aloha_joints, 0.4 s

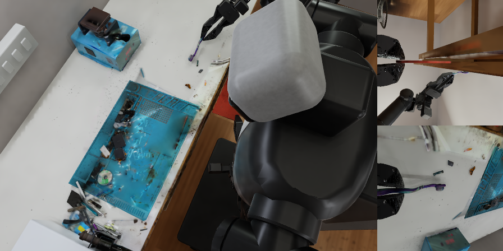R joints -3 -47 -13 -44 11 -64 66, 367 -469 42, 46 59 -66, 85 -8 53, 10. L joints 19 7 -51 -72 73 1 -37, 120 -213 -18, 47 -88 -1, 1 0 100, 4. Camera 125 238 959, 15 -33 -93, -92 -40 0
[0.333, 0.125, -0.892, -1.249, 1.271, 0.016, -0.653, 0.05, -0.047, -0.822, -0.223, -0.762, 0.186, -1.122, 1.144, 0.11]

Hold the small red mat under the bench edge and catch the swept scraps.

[0.296, 0.111, -0.938, -1.206, 1.289, -0.013, -0.653, 0.00, -0.047, -0.822, -0.223, -0.762, 0.186, -1.122, 1.144, 0.00]
